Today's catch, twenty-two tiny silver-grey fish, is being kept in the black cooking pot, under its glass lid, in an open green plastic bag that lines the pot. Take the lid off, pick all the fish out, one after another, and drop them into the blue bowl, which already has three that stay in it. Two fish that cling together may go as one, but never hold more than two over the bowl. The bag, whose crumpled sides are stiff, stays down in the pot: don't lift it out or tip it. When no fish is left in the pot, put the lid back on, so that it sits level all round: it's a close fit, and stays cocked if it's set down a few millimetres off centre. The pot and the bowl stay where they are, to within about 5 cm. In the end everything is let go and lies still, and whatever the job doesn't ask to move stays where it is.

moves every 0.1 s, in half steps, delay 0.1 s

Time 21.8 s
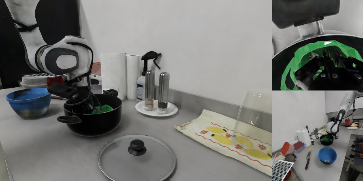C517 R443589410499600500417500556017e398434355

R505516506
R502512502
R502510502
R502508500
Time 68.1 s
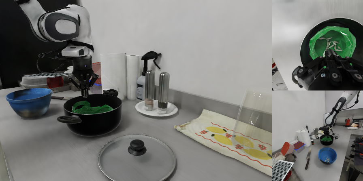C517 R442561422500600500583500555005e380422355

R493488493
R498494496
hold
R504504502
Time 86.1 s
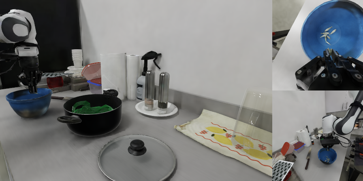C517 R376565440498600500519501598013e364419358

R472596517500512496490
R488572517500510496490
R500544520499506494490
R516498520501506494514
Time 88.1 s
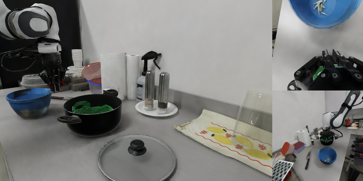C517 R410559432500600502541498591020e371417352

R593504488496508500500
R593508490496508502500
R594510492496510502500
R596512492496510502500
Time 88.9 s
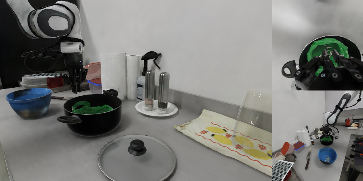C517 R435558426501600502549498587020e379420352

R592540494496508502500
R566538501496506502500
R559542502496506502500
R553544504496504502500
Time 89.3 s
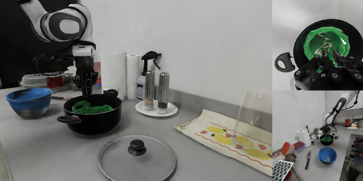C517 R447562423501600501553499585020e385424354

R551542505
R543536505496504502500
R541534506
R535530506
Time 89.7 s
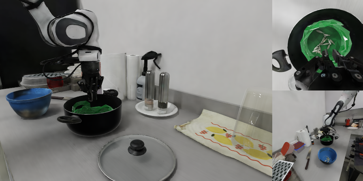C517 R452566422500600501555499584020e388427356

R531528507
R529526505498502500500
R529526505
R528524503
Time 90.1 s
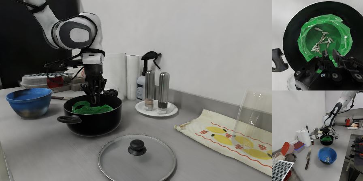C517 R455568422500600500555500583020e390429357

R529524505
R527522505
R523520508
R519518508
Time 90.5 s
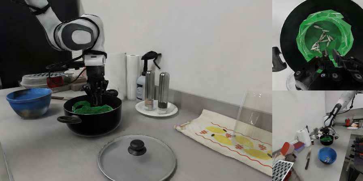C517 R457570421500600500556500583020e391430357

R515516508
R513514509
R513512509
R513512509
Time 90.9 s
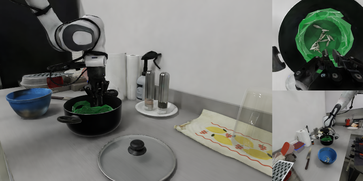C517 R457570422500600500556500583020e392431358

R509510505
R504506504
hold
R496498500
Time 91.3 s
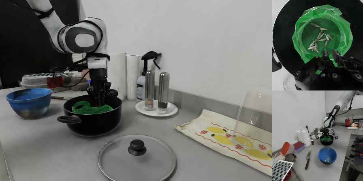C517 R459572422500600500556500583020e393433359

R494494501
R496496498
R496496496
R497496494
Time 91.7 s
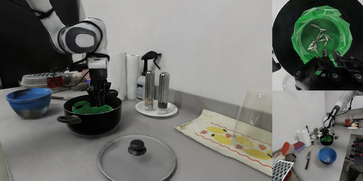C517 R459572423500600500555500583020e392433359

R497496494
R498496496
R496496498
R498496498
R498494498
R498518498
R496542498
R496568498
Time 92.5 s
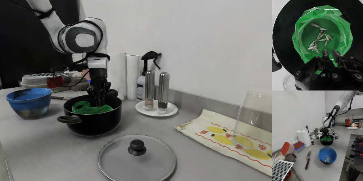C517 R459572422500600499556501583020e393434360

R498590500500498500500
R503602506
R507604509
R510578515504496498500
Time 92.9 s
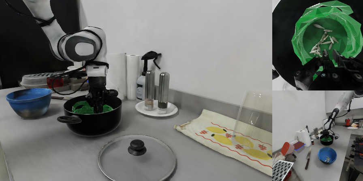C517 R457581420499600498555503583020e394437362

R512552517506496497500
R512530519506498497500
R512516519506498497500
R510512517506498497500
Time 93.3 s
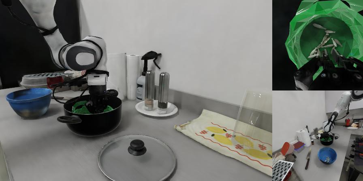C517 R457588420499600497555503584020e397442365

R508514515
R505520511
R503522508
R502520504
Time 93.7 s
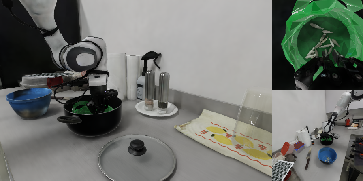C517 R458589422500600499554501584020e397443365

R502516502
R502512502
R502512502
R502508502
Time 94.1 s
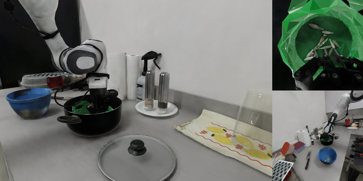C517 R458591422500600499554501584020e398444366

R502508502
R502508502502500502479
R500506502502500502479
R500508500502500502484
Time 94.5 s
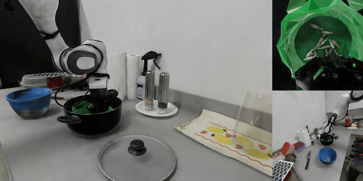C517 R458591423500600499554500584008e398445366

R500508498500500502492
R500482496500500500493
R499456494500500500493
R498422486500500500493
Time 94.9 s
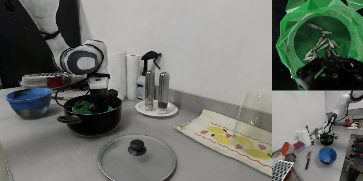C517 R459591423500600500554500584007e398444365

R499388476
R493358458
R488340441
R483342433
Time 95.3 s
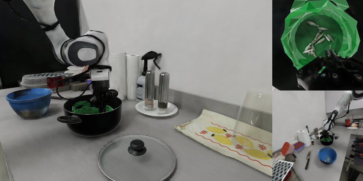C517 R461578422501600502554498584007e395437361

R478352432
R476396442494500503493
R475436454494500503493
R476468464494500501493
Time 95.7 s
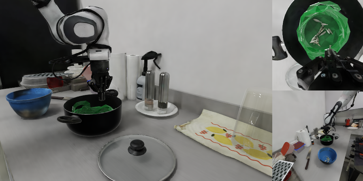C517 R462562418500600502554498584007e391428354

R481486470494500501493
R485490473
R487486477
R492484481
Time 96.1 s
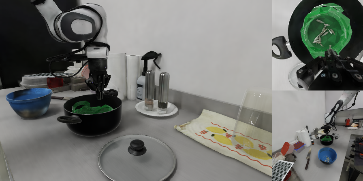C517 R460561416499600501554499584007e389425352

R493484487
R493488493
R496494498
hold
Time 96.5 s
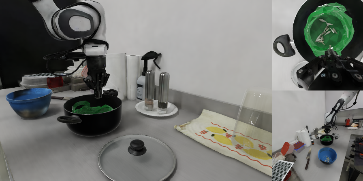C517 R459559414500600500554500584007e388424351

hold
R502504502
R504504502
R504504502
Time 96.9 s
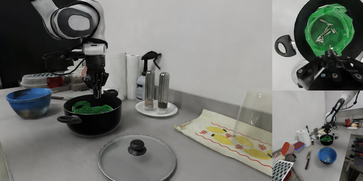C517 R458559414500600500554500584007e387424351

R504504502
R502504504
R502504504
R502504504
R502504504
R479504510500496500493
R456502519500494500493
R430502526500490500493
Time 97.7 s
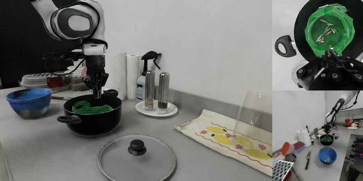C517 R457559414500600499554501584007e387424351

R413500530502488500493
R405494529502488500493
R404488527504488498493
R406484524506488497493
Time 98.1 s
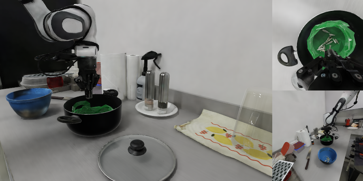C517 R445561419499600497548503588007e383423353

R406484522506488497493
R406484520506490497493
R406486520506490497493
R406486522506488499493
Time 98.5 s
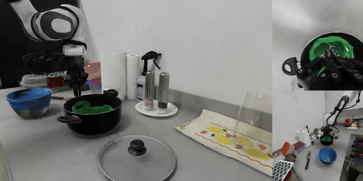C517 R432561424499600497543503590007e379420353

R406486522506488499493
R408486522506488499493
R410486522506488497493
R410486522506488497493
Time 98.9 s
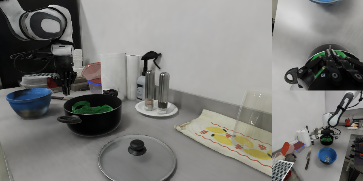C517 R418561428499600497537503593007e374419353

R408486522506488497493
R408486524506490497493
R410486524506490499493
R410486524506490499493
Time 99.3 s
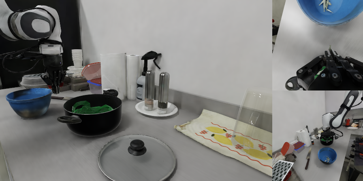C517 R405561432499600497532503595007e370418353

R410486524506488499493
R412488524506488499493
R410490524506488499493
R412498524506488499493
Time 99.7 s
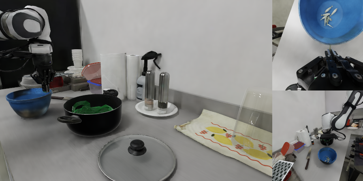C517 R393561435499600497527503596007e367417354

R414508523506488499493
R422524523506488499493
R428542522504490500493
R438562521504490500493
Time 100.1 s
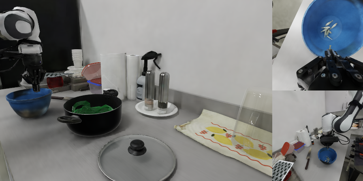C517 R379563439500600498520502598007e364418357

R448576522504490500493
R458584523504488502493
R466584524504488502493
R483558524506492501493
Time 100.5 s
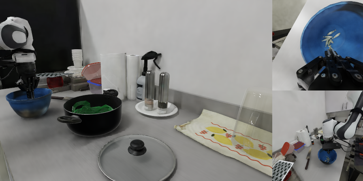C517 R372574439500600497514503599007e363422363

R492532523506496501493
R506484517506496499520
R518448514506494499520
R531422507506490499519
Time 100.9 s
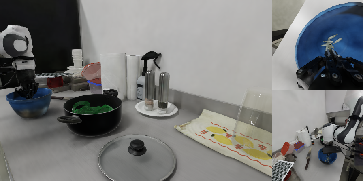C517 R371577441500600498513502599018e364425366

R544406495504486500509
R559404486502484502500
R566410477502484504500
R571428472502484504500
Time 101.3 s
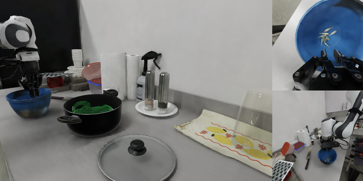C517 R380566442502600500507500600027e365421360

R573444470503484506500
R575464470503484506500
R577476471503484506500
R578484473503484506500
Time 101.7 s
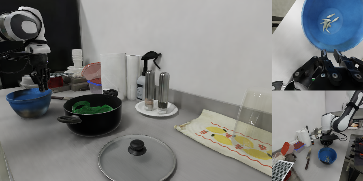C517 R393561439502600501501499600027e368418355

R580488477503484506500
R582488481505484506500
R585488487505484506500
R587488490505484506500
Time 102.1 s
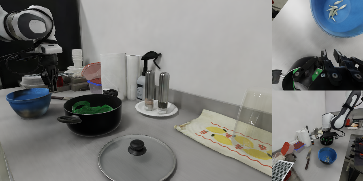C517 R406560435501600501495499600027e372418353

R588492492504484504500
R590496494502484504500
R590500494503484506500
R592500494503484506500
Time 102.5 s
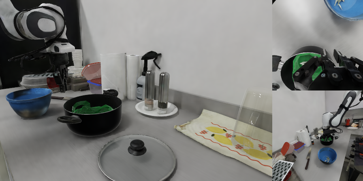C517 R419559432501600502488498599027e377419352

R594502496503484506500
R594504496503484506500
R592508496505484506500
R590520498505484506500
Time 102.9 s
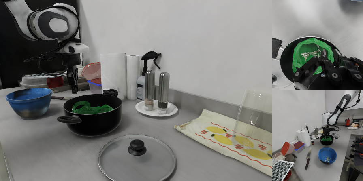C517 R433559430501600502482498598027e382421352

R588528498505484506500
R563526503503488506500
R555530504503488506500
R545532507505488506500
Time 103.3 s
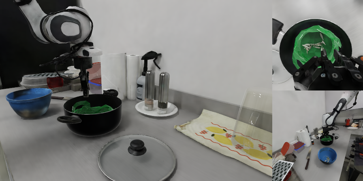C517 R444563428500600502477498597027e388425353

R543530507504488504500
R535524506504492504500
R533520508504492504500
R531518509506494503500
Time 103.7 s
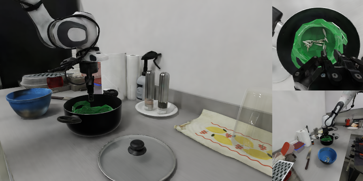C517 R449567427500600502473498596027e392429354

R529516509506494503500
R527514507506494503500
R523514508506494503500
R521512510506494503500
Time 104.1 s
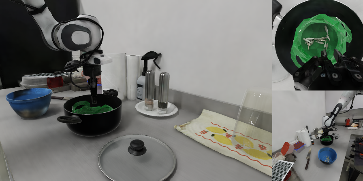C517 R452569427499600502472498596027e394430355

R521512510506494501500
R519510510506494501500
R515506510506496501500
R513504511506496501500
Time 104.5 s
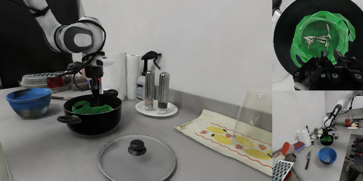C517 R454571426499600502470498596027e395432355

R511500509506496501500
R509500509506496501500
R509500509506496501500
R509500509506498501500
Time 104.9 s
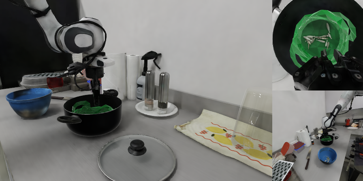C517 R454571427499600502470498595027e395432356

R507500509506498501500
R505500508
R501500506
R496500504
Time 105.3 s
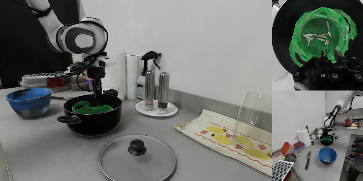C517 R456571427499600504469496595027e396433355

R496500504
R496500502
hold
hold
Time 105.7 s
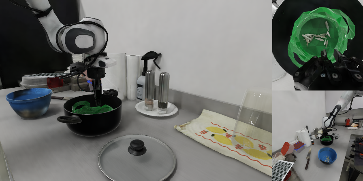C517 R455571428498600505469495595027e396433356

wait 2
R500522500
R498546500
R498570502
R498586502
R502590504
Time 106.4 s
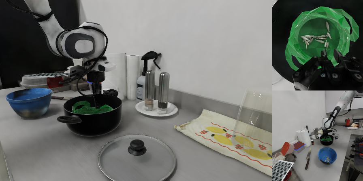C517 R454578428498600505469494595027e398437357

R507588505
R509560505
R511534505
R512512503
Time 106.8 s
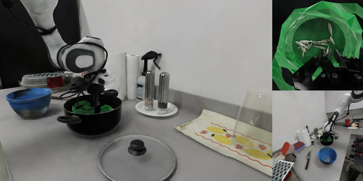C517 R453590428497600506469493595027e402443360

R512500501
R510496499
R508498497
R506504495
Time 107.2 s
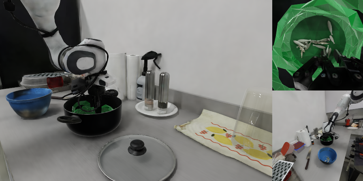C517 R454589429497600506469493595027e402444361

R504508496
R500510496
R500512498
R500514498
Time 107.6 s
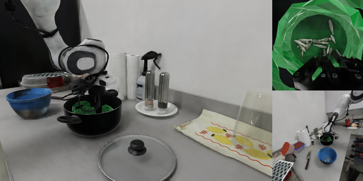C517 R455590428498600506469494595027e402444361

R502514500
R502512500
R504510502
R502508500498500498473
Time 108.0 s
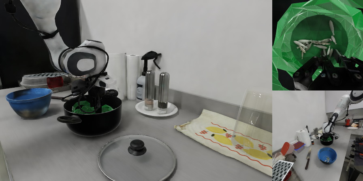C517 R455591428497600505469494595027e402445361

R502508500498500498473
R502508500498500498477
R500508500498500498487
R500484498498500498489
